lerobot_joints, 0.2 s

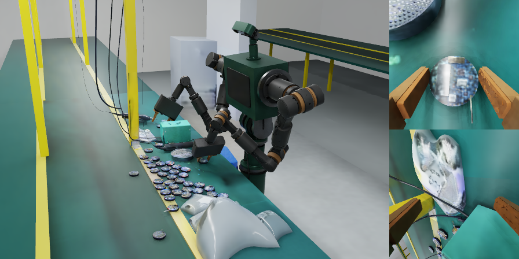R joints 120 -115 90 132 -29 -119 -108, 353 -428 82, 55 0 -83, -83 2 -55, 72. L joints -80 -122 150 -121 11 112 43, 252 -4 20, 0 -55 -84, -100 1 0, 45. Camera 921 1670 832, -33 -88 -34, -94 35 0
{"right_j1.pos": 120.1, "right_j2.pos": -115.4, "right_j3.pos": 89.6, "right_j4.pos": 132.2, "right_j5.pos": -28.8, "right_j6.pos": -118.7, "right_j7.pos": -108.1, "right_grip.pos": 100, "left_j1.pos": -79.6, "left_j2.pos": -121.5, "left_j3.pos": 150.2, "left_j4.pos": -121.1, "left_j5.pos": 11.0, "left_j6.pos": 111.7, "left_j7.pos": 43.3, "left_grip.pos": 62}

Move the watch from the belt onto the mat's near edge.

{"right_j1.pos": 120.2, "right_j2.pos": -115.2, "right_j3.pos": 89.9, "right_j4.pos": 132.4, "right_j5.pos": -28.6, "right_j6.pos": -118.8, "right_j7.pos": -108.2, "right_grip.pos": 99, "left_j1.pos": -79.2, "left_j2.pos": -121.5, "left_j3.pos": 150.3, "left_j4.pos": -121.0, "left_j5.pos": 11.3, "left_j6.pos": 111.2, "left_j7.pos": 43.2, "left_grip.pos": 57}
